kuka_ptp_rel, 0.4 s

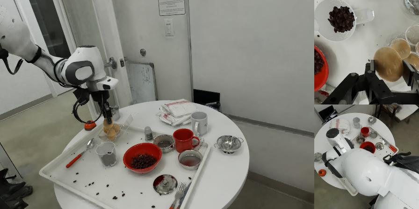R joints 34 41 -24 -102 25 139 23, 640 144 161, 0 1 -100, 43 90 1, 41. Camera 154 -534 620, 70 54 -46, 55 -82 -13

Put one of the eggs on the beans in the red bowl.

PTP_REL {A1 -3.38, A2 -3.13, A3 -0.81, A4 -5.41, A5 -0.11, A6 2.28, A7 -5.24}
GRIP(1.2)
